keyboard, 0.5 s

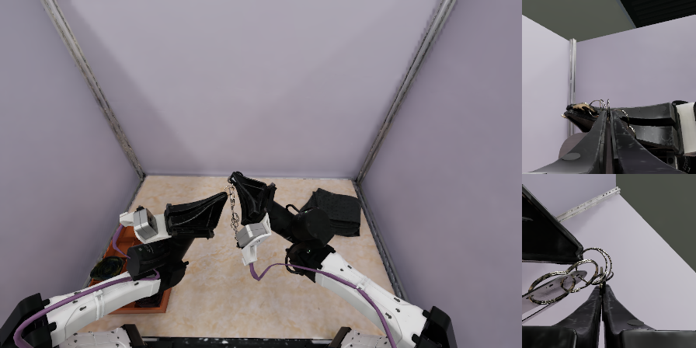R -51 358 337, -82 -51 26, 54 -84 7, 4. L -82 362 288, 49 -84 23, 42 0 -91, 2. Camera 857, 1 71 70, 100 -2 0

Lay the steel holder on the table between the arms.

R> f1 s1 k2 j3 x4 L> s3 e1 x2
